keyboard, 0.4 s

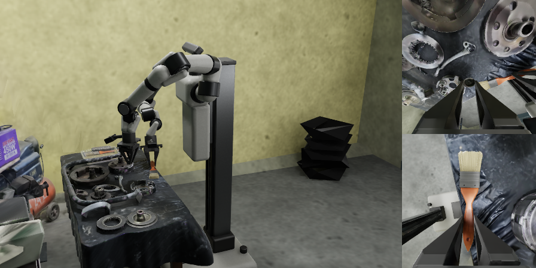R -228 802 1778, 9 91 -42, -98 1 -19, 20. L -307 722 1639, -1 100 -2, 30 2 96, 23. Base. Camera 816, 0 34 94, 100 0 0

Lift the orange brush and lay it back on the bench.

R> x5 L> a1 r1 w2 i1 x7
